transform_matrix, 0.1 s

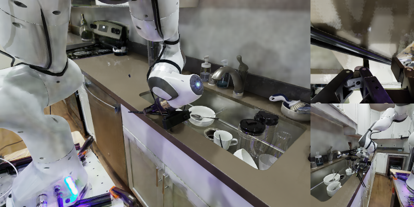R 419 117 14, -2 77 -64, -100 -2 1, 41. Camera -17 -506 467, 53 70 -48, 79 -61 -1
matrix: 0.001 -1.000 -0.021 0.419 -0.638 -0.017 0.770 0.117 -0.770 0.013 -0.638 0.014; gripper: 0.041

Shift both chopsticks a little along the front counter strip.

matrix: 0.002 -1.000 -0.020 0.420 -0.639 -0.016 0.769 0.116 -0.770 0.011 -0.638 0.014; gripper: 0.040
